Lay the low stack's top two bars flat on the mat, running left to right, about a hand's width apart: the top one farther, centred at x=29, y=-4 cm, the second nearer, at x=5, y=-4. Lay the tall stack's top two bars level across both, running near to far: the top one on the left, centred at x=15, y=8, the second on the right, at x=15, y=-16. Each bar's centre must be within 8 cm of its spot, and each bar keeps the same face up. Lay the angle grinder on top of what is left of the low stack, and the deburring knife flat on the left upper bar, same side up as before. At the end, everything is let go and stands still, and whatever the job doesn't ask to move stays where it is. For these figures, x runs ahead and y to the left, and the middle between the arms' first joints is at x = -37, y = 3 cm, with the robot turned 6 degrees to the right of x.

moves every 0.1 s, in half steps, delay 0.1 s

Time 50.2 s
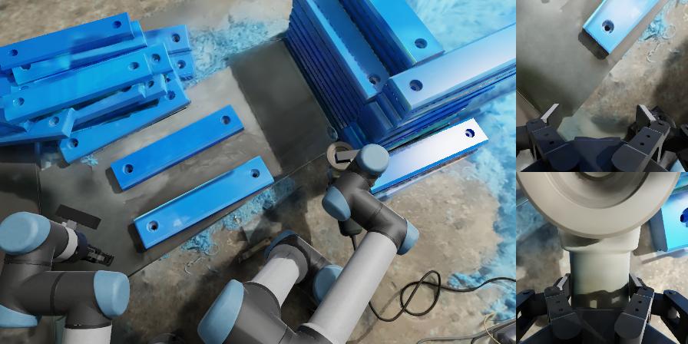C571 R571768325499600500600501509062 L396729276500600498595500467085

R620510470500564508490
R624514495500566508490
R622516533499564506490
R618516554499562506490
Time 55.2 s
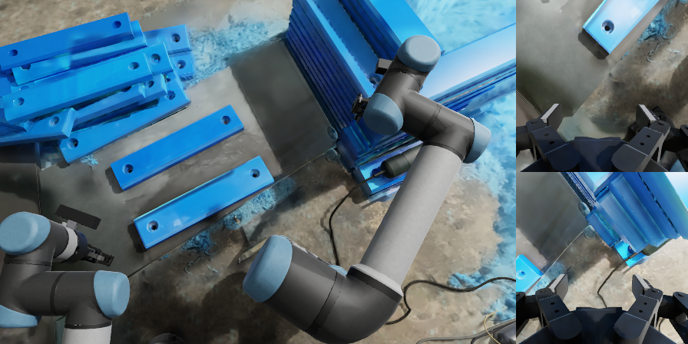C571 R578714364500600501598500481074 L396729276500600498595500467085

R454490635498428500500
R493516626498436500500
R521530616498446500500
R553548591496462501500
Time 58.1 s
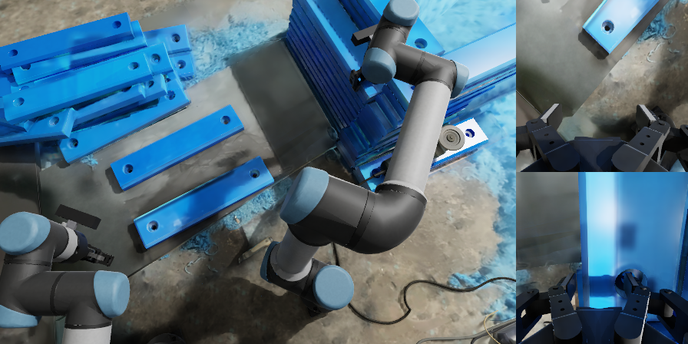C571 R584732403500600500591500541056 L396729276500600498595500467085

hold
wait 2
R498500500500498500460
R498498500500498500460
R498494500500500500460
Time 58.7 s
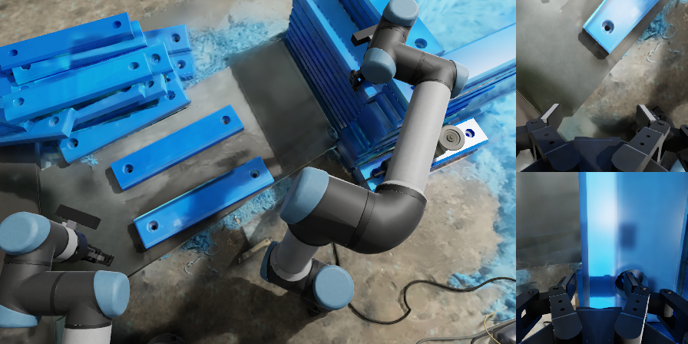C571 R584732403500600500591500541048 L396729276500600498595500467085

R498492500500500500460
R496486501500500500463
R494480501500500500463
R477482497500506500463
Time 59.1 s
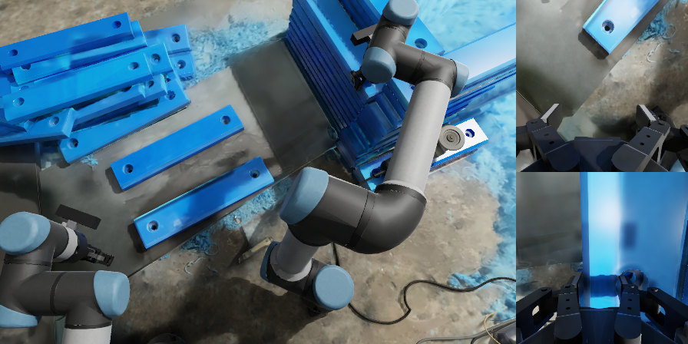C571 R583731403499600499591501541038 L396729276500600498595500467085

R459488493502510500490
R444490486502514500490
R439490485502516500490
R441490484502516500490
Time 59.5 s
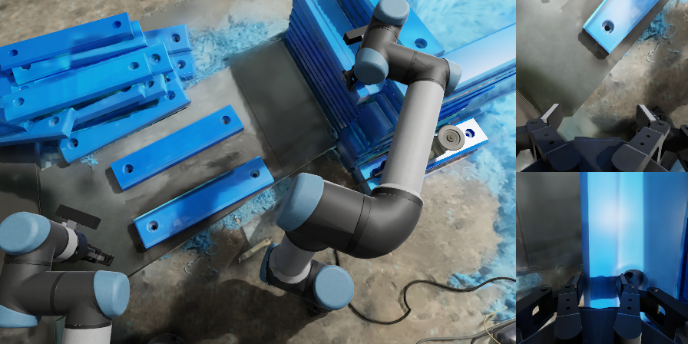C571 R576731401499600499594501535037 L396729276500600498595500467085

R446492485502514500490
R467496489502508500490
R484502493
R496502499
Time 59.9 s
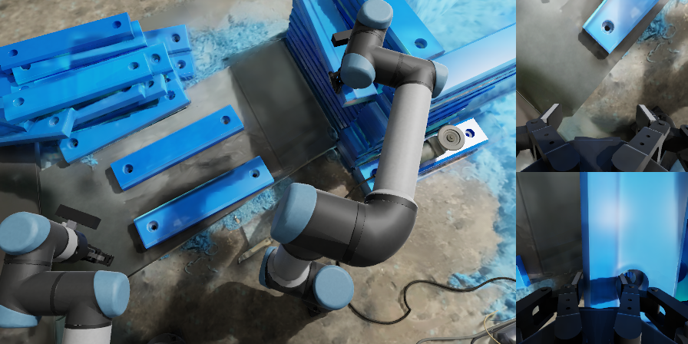C571 R567731399499600499596501528038 L396729276500600498595500467085

R498496498
R498492498
R498492500
R500492500
R500492500
R500492500
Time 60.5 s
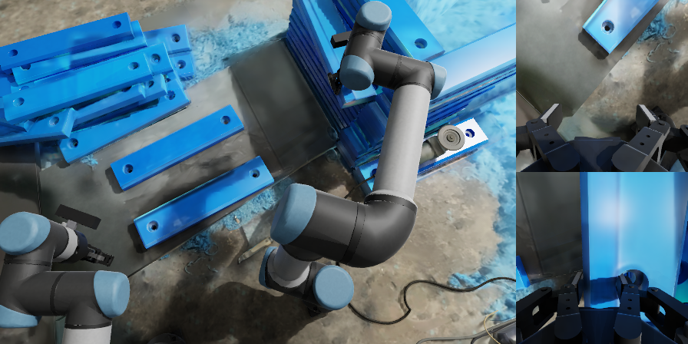C571 R567732399499600499596501528037 L396729276500600498595500467085

R500494500
R500496500
hold
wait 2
R500498500500500500519
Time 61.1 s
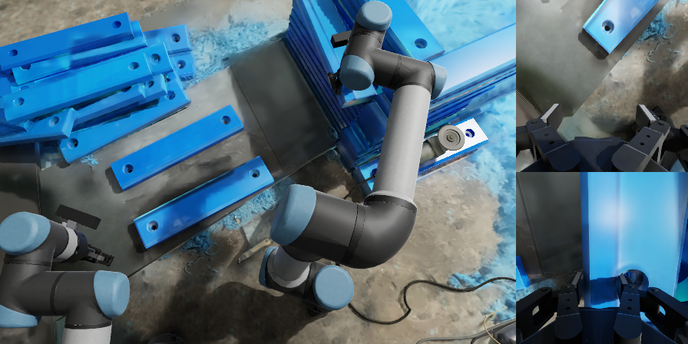C571 R567731398499600499596501528037 L396729276500600498595500467085

R500498500500500500519
R500484500500500500519
R500472500500502500514
R497454503502500498500
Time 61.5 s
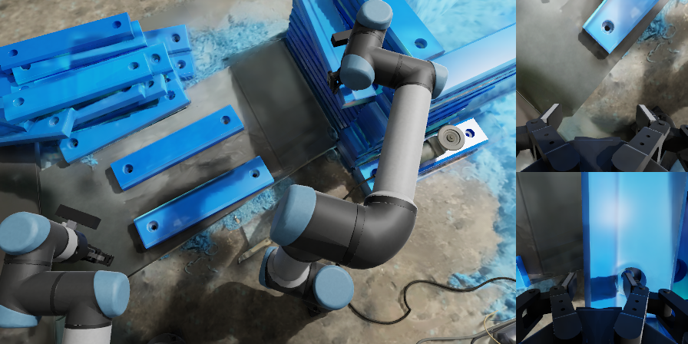C571 R567729399499600500596501528055 L396729276500600498595500467085

R493446506501500496500
R479462517506496482500
R467484528510494471500
R444504545516488453500
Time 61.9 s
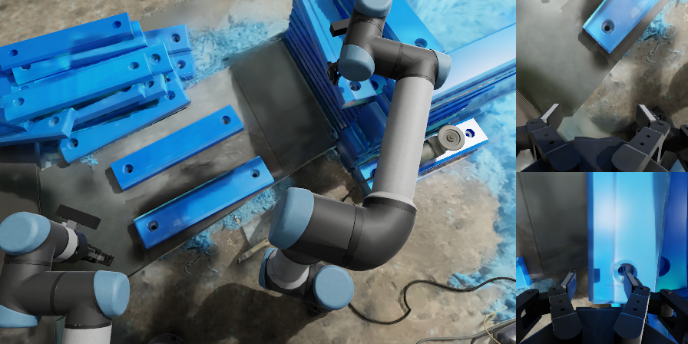C571 R565721401506600503595493529056 L396729276500600498595500467085

R430504556520486442500
R422510566524484433500
R427516569526484431500
R440526573527486428500
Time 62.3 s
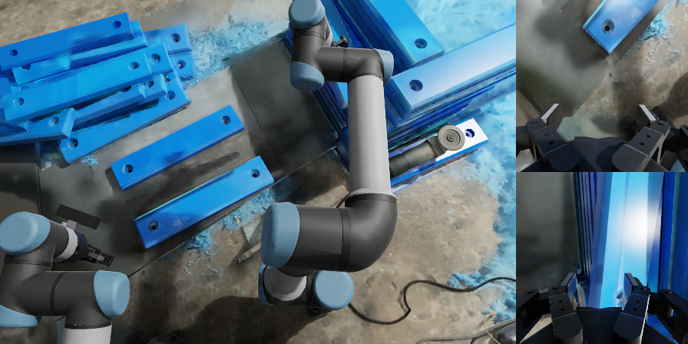C571 R553719411541589520583455533056 L396729276500600498595500467085

R450534572527490427500
R468544570528494430500
R478548568527496435500
R492550559524498443500
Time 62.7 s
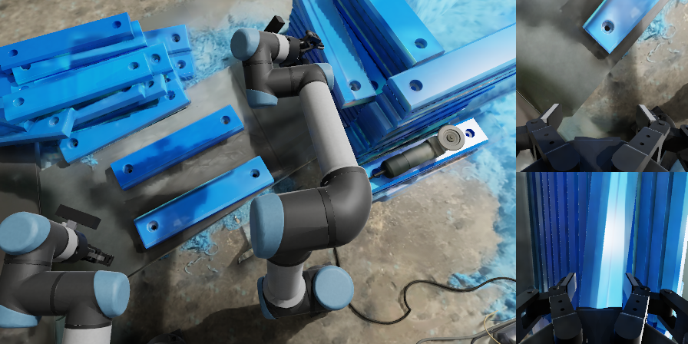C571 R545722425573557538551418524056 L396729276500600498595500467085

R497550550520500451500
R503548540516500460500
R504544536515500464500
R503540532514500468500
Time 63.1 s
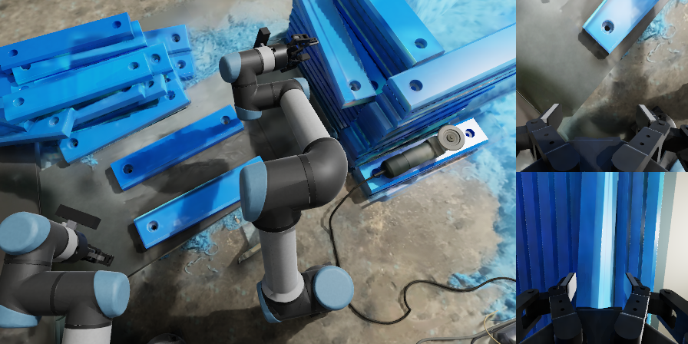C571 R545727434585526545524403511056 L396729276500600498595500467085

R503538530512500471500
R501534524509500476500
R500530518506500480500
R500524510502502489500
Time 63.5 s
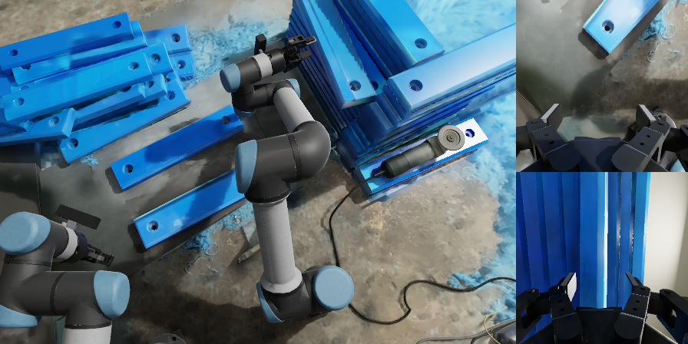C571 R545731439588507547506400502056 L396729276500600498595500467085

R501520506
R502516502
R500518502
R500518502
